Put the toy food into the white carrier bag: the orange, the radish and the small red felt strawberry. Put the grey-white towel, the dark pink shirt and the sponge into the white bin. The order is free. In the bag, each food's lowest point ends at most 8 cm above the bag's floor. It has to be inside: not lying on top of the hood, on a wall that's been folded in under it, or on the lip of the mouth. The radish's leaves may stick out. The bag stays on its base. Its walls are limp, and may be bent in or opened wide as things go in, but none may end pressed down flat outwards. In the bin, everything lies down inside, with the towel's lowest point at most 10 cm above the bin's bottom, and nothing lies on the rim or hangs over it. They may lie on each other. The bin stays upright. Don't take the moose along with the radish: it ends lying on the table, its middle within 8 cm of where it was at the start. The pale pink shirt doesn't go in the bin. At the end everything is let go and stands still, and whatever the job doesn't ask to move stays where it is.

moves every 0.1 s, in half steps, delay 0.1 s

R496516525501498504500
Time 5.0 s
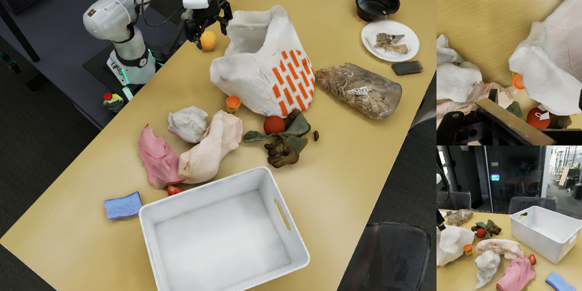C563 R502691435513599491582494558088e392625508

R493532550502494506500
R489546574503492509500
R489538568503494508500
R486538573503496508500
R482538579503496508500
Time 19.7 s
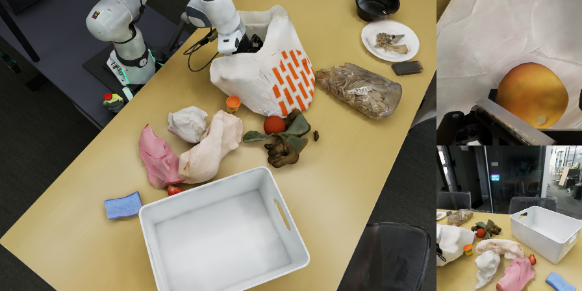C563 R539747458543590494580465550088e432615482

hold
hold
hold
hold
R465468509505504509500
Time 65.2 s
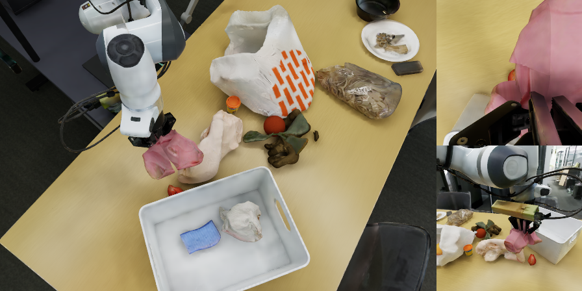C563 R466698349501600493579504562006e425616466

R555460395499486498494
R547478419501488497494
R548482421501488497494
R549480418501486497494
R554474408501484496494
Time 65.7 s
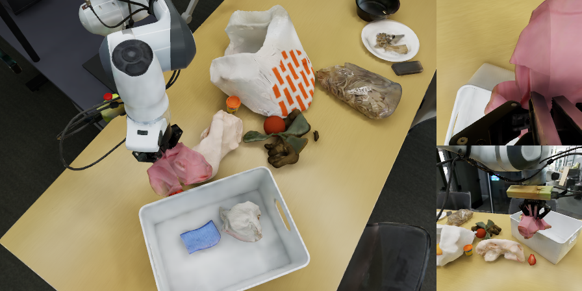C563 R472692335500600491576506564006e431619455

R545480426501486496494
R546486417501486496494
R546492411501486496494
R548492399501486496494
R540496417501488496494
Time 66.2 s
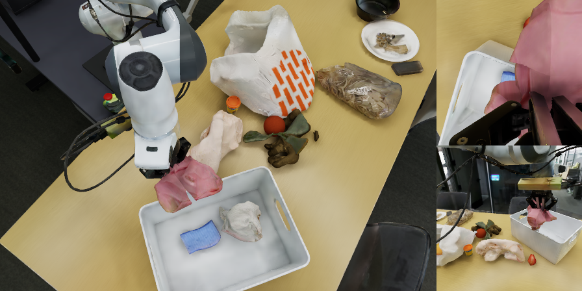C563 R478688323501599490573506568006e436625444

R542504410496488495494
R545510407493486494494
R550512399491484493494
R543510418492486495494
R546522417486486492494
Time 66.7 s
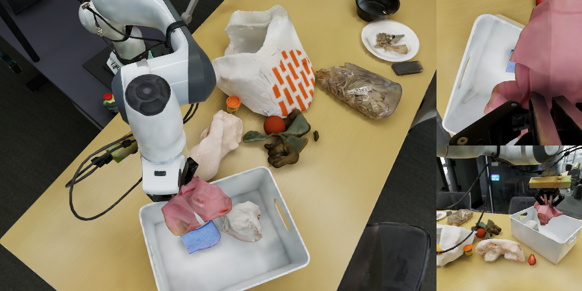C563 R483689309502599486571508570006e441632433

R551530413481484490494
R557536405476484487494
R547530425481486490494
R546544434485486493494
R548556440487486494494
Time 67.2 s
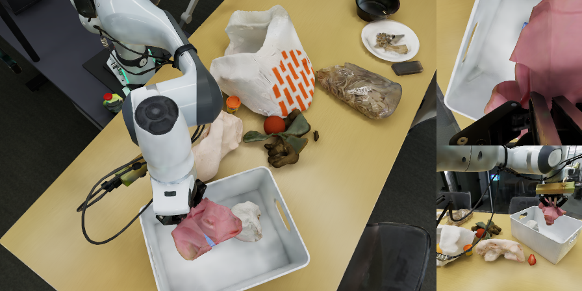C563 R488695298506597477569513571006e444638427

R554570438487484494494
R545556449489486493494
R541566461494486496494
R540572475499484498494
R543582482504484499494
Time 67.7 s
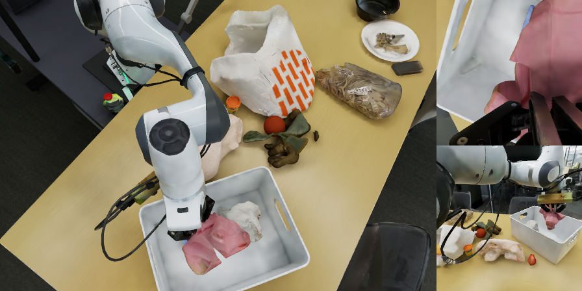C563 R493707293507596474566515574006e446643423

R538562482502486499494
R534568488504486499494
R531572491506486500494
R528576496507486502494
R526568497506486500494
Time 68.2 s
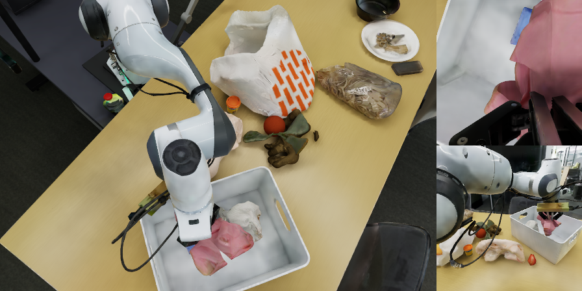C563 R496720293506598480563512577006e448648419

R524562496504488499494
R521552494501488497494
R520542491499490498494
R519536489499490496494
R519532489497490497494
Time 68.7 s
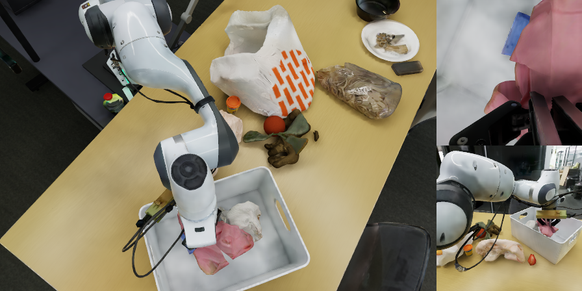C563 R497729295505599484562510578006e449652417

R519530489496490495494
R519528489496492495494
R518528491496492495494
R517528494499492496494
R515524495499492496494
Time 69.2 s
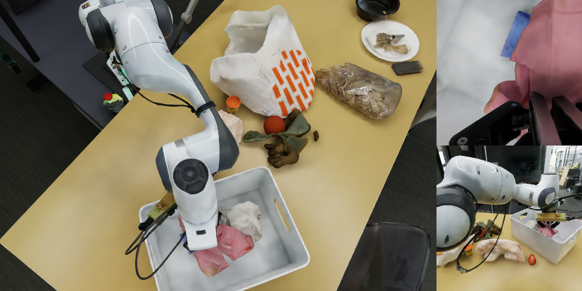C563 R498733294505599483561510578006e450654416

R515520495496492495540
R517514494496492495540
R515510495496492495540
R516510496499492496540
R516510496499492496535
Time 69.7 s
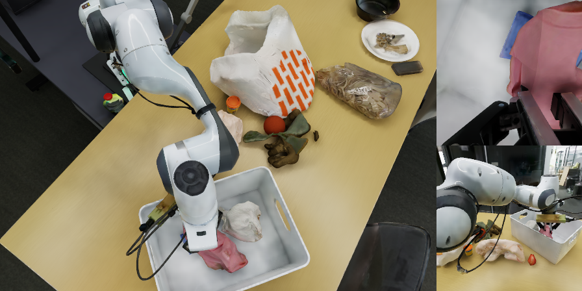C563 R498734294505598483561510579035e450654416

R514510497499494496526
R509508497497496497517
R506506498497496499508
hold
hold
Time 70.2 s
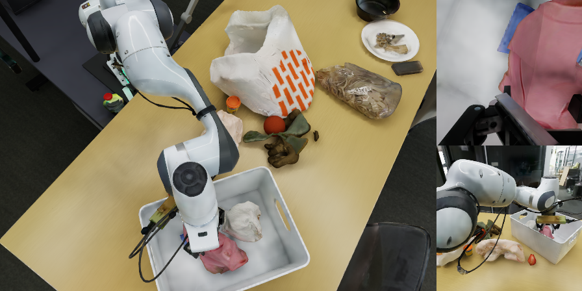C563 R499736293507598482558510581061e450655416

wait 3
R496498501
R496498501
R496498501
R496498501
R496498501
R496498501
hold
hold
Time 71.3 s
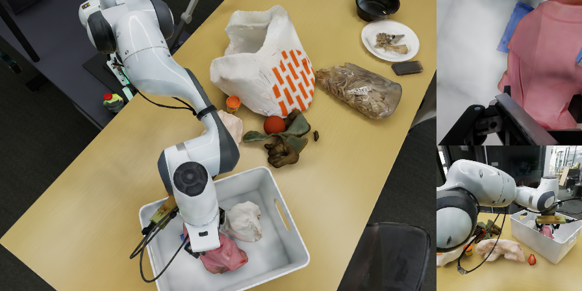C563 R500736293507598482558510581061e450655416

hold
hold
hold
hold
hold
hold
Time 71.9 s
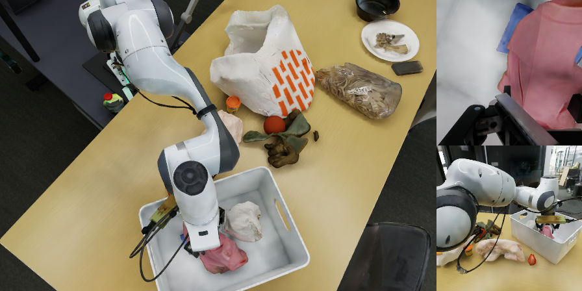C563 R499735293507598482558510581061e450653417

hold
R496456508
R493412515
R483376536503494503500
R474358556508486505500
R457370582511478507500
R445390599512472509500
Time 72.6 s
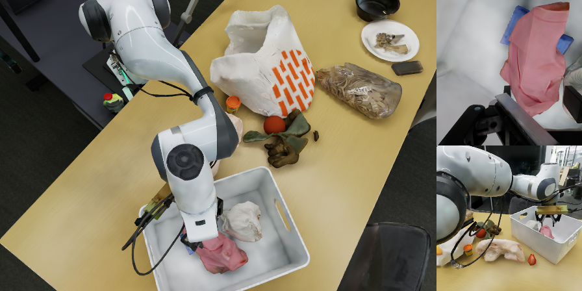C563 R498716298508598483555510583061e447645422

R437426606510474509500
R435450607510476509500
R434466605510476509500
R450482578507482508500
R450490578507482508500
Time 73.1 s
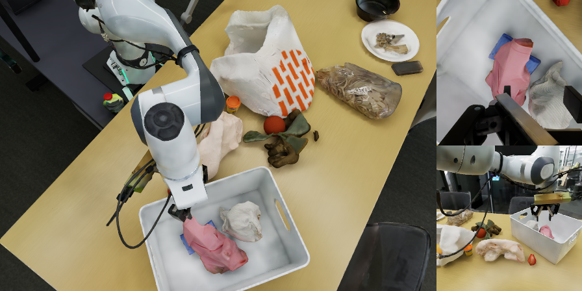C563 R489704313508599488543508590061e441632434

R447494581505482509500
R442494587505480509500
R437500591505478509500
R437506591503478509500
R437514591503476508500
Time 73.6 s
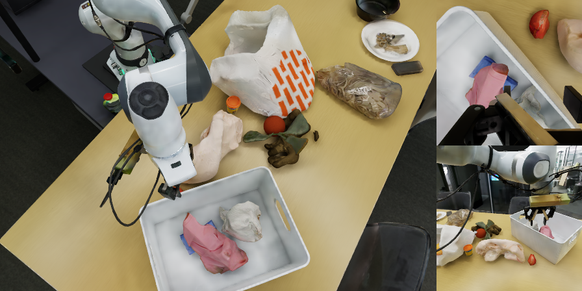C563 R481704328506600494533504594061e435624445

R444534580501476508500
R447550570501476508500
R452560560501476508500
R462574535501476508500
R473582512499476509500
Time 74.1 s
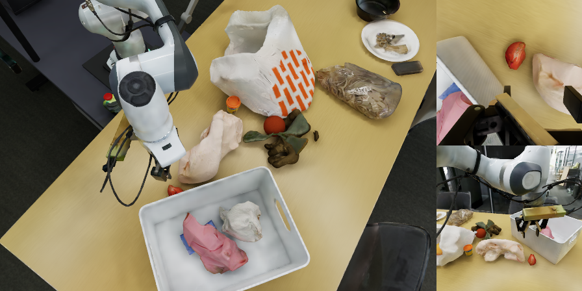C563 R472714342504600498520501598061e431620453

R481580494499478509500
R486560486498482507500
R493552470498484507500
R499542462498486505500
R501538457498486505500
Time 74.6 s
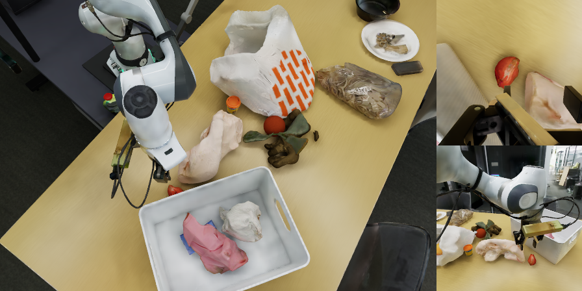C563 R470726344503600499511500599061e431620452

R501534457500488506500
R504530458500490506500
R503522456499490504500
R505518456498490505500
R505516456498492505500
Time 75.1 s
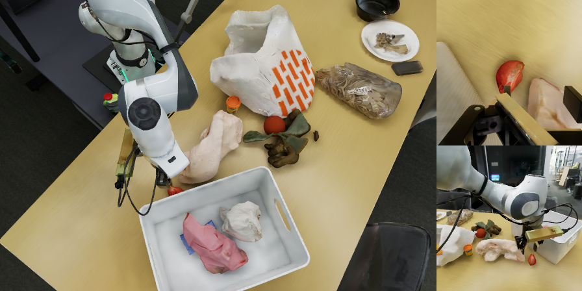C563 R470732343502600501507499600061e433622448

R506514457498492505500
R506514457498492505500
R505510460498492505500
R503506463497494503500
R504502464497494503500
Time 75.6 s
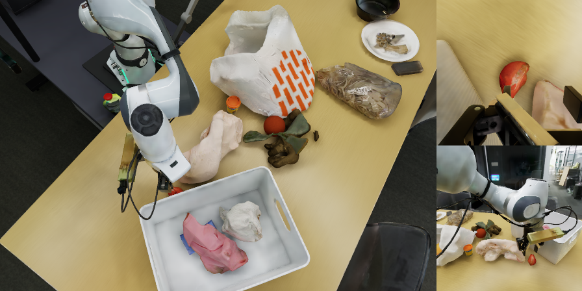C563 R471735341501600501505499600061e434623446

R503498467497494503500
R503498467497494503500
R503498467497496503500
R504498471
R505500479
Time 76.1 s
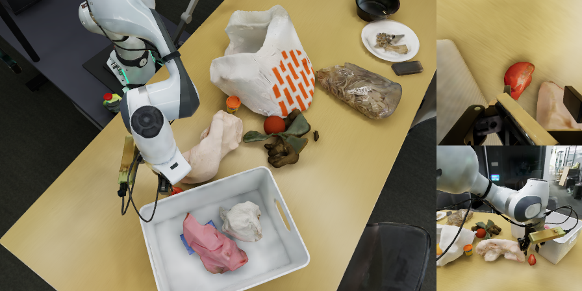C563 R470735338500600500504500600061e434624444

R504500488
R503498497
R501498504
R500496506
R500496506
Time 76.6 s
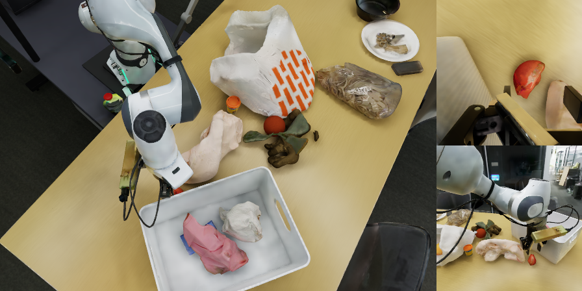C563 R471735336500600499503501600061e435625442

R498496507
R498496507
R498498505
R498498505
R498498505
R499498503
R495498508501516496500
R488500513502530493500
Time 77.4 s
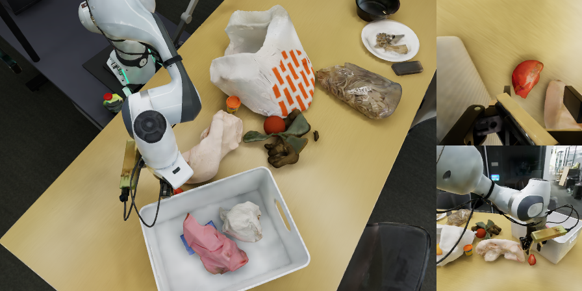C563 R471735336500600500503500600061e435625443

R486502514502542489500
R487504517501550485500
R488506515501554485500
R491508512501556485500
R496510506502556487500
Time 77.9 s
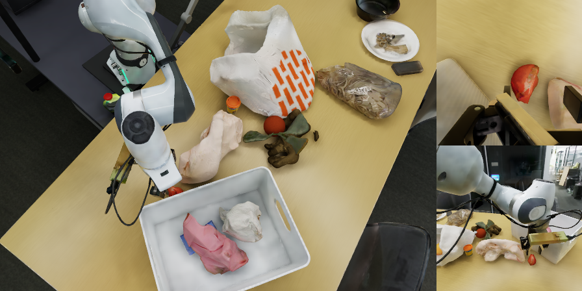C563 R468735338505600502530497595061e433624443

R498512501503556486500
R501514496503556486500
R503516490503556486500
R502520487503556486500
R503524486502556487500
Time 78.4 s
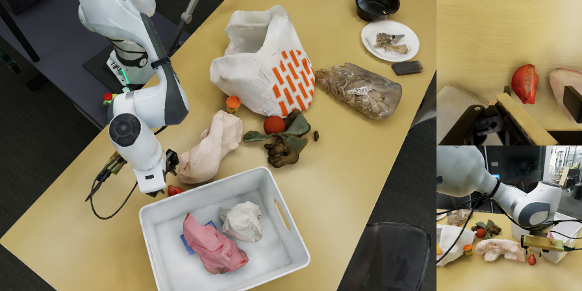C563 R468736338513599503558490581061e433624443

R505534483502554489500
R505540483502552489500
R510556486503542490500
R512570487501532491500
R515580488502524493500
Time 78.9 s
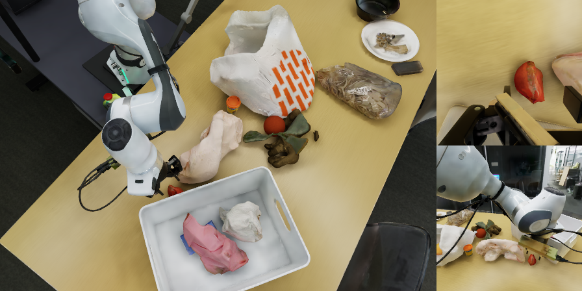C563 R469741337519598502576484563061e433625441

R517586489502520493500
R516564490501516496460
R511542490499512496460
R509522490497510497460
R507508489495508498460
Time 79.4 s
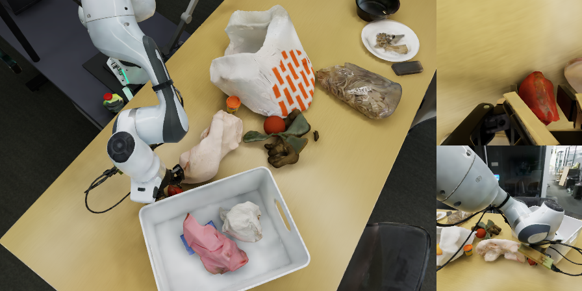C563 R471751336521598503579481558039e435628436

R507506491495508498461
R507506491496508499470
R505508496497506499473
R504510501500504500474
R501510502500502500474
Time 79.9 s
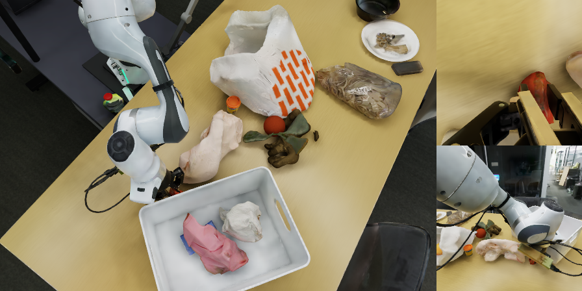C563 R471751335522597501581481556026e435628436

R501510504500500500474
R499510504
R499510504
R499508504
R499510504
R493462509
R488414513
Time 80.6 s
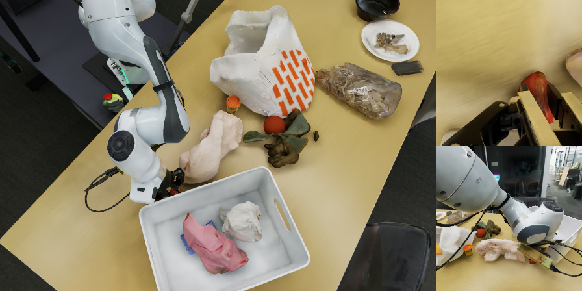C563 R472750335523597500581481556025e435627438

R486374537499492503490
R480344563495486504477
R480370561497486503477
R479412552499492504477
R478456540501494504490
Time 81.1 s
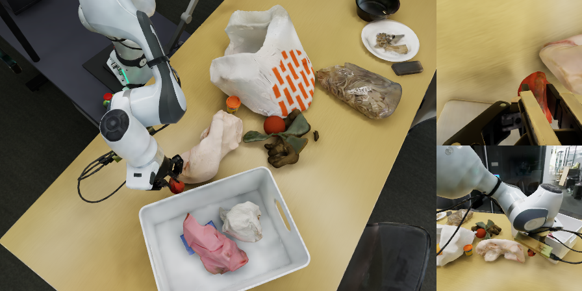C563 R472732339524597498578482560023e432622446

R477484525502496506490
R479492518504496505490
R481490511502496506490
R486486507
R491484505
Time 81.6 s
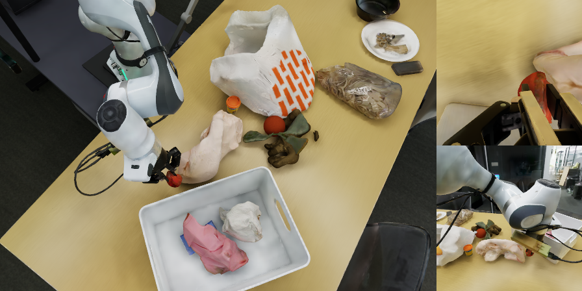C563 R470731342522598499578483561023e430621450

R498486505
R501492502
hold
hold
R499504498
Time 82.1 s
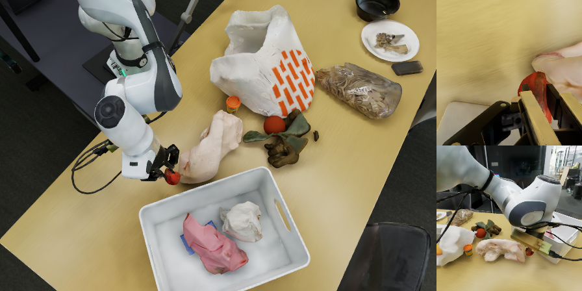C563 R469730343521598500577483561023e430620452

R499504498
R499504498
R499504498
R501504497
R501504497
R501504497
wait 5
R501498496
R502472535496496499490
R506444574494490500490
R507434602492486501490
R510430620492486501490
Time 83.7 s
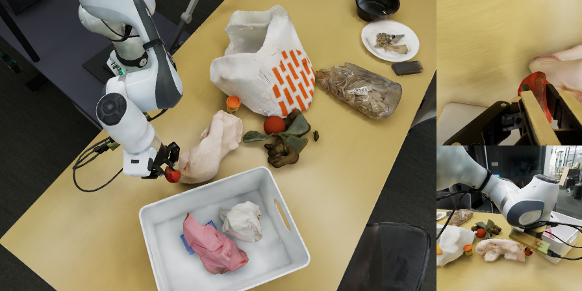C563 R470726346521598499575485564023e428619456

R506438628494486500490
R502456606496490499490
R501466602496490499490
R502472604496490501490
R506472611494488502490
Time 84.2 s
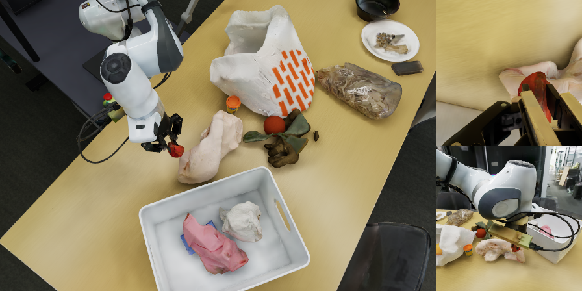C563 R472718363521598497571487570023e422615473

R506476593496492501490
R506474598494492500490
R505476600494490500490
R506478611494488502490
R505482594494490502490
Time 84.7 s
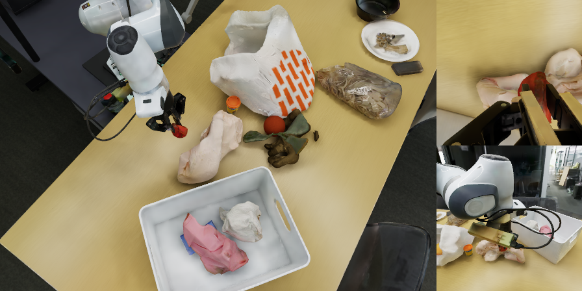C563 R475714377521598495566490574022e416615486

R505482596494490502490
R507484600494490502490
R509484607494490502490
R506488592494492502490
R506490593492492503490
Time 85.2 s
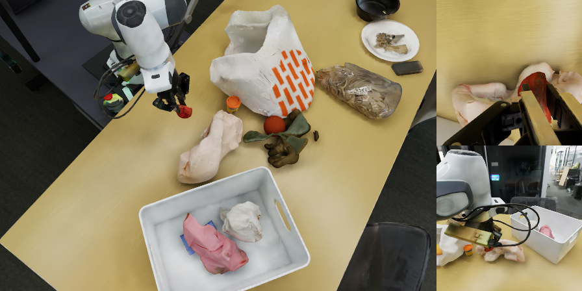C563 R478711393520598494561492578022e410618499

R505492596492490503490
R509494605492490503490
R505494590494492502490
R506496592494492500490
R507498595494490500490
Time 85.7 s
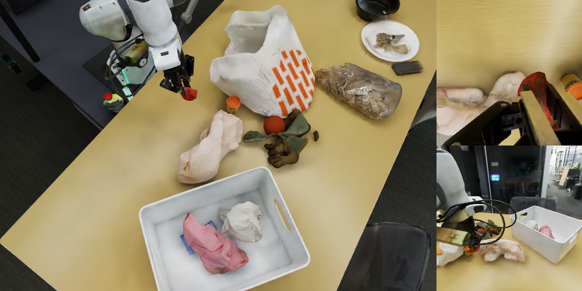C563 R481710407520598492557496582022e403623511

R512502604494490500490
R511502588494492500490
R512504591494492500490
R511506594496492499490
R514510603496490499490
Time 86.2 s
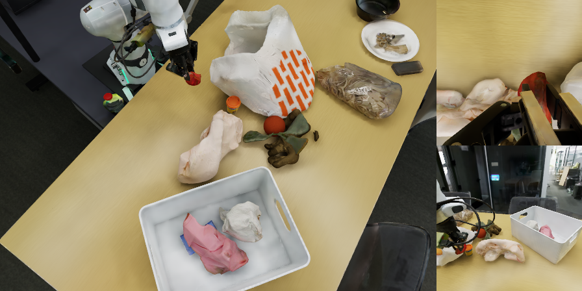C563 R484710422519598489551499586022e394630519

R512510585496492499490
R513512587497492503490
R511516590498492505490
R517520598499490509490
R512518581500492506490
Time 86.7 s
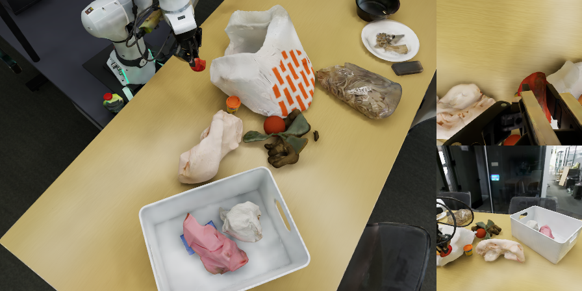C563 R488712437517598489546502589022e387636523

R514522580499492509490
R515528582499492509490
R518534591500490511490
R515528576500492511490
R519534574497492510490e500506506
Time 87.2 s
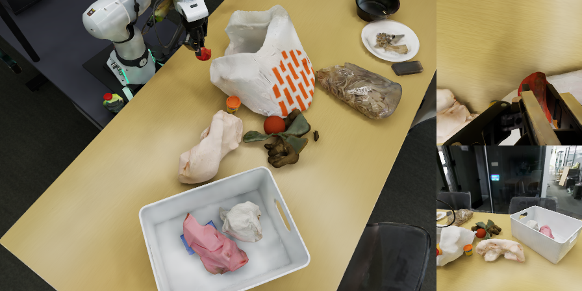C563 R492716451512599488540506592022e383639523

R522542573497492510490e508496504
R527552580498490511490
R523546564498492511490
R536554553498492507490
R550562544497490503490
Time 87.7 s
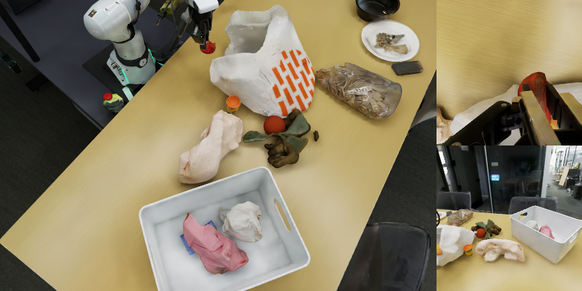C563 R495722463507599485534512593022e383637522

R561572544496488501490
R549564535499490503490
R556564518499490498490
R566562499500490494490
R576566487500490489490
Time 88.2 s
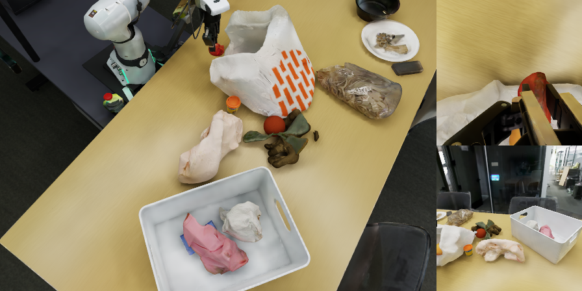C563 R505731467509598482527515595022e392630518

R560558484501494491490
R562554471498494490490
R567548461495492487490
R573546450492488484490
R571542444482490485490
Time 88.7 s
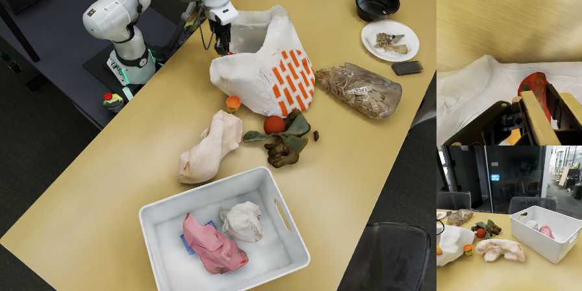C563 R517739462520596479525516595022e406623513

R565540444474492488490e612490504
R557534452471494489490
R540522470480498492490
R533514475483500494490
R529510475483500494490
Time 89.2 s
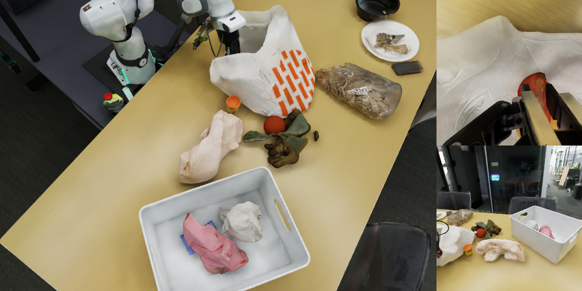C563 R526744455527590467523528593022e422622514

R528510473483500494490
R524510472483500495490
R519508472486502497490
R518506472486502497490
R518504472486502497490
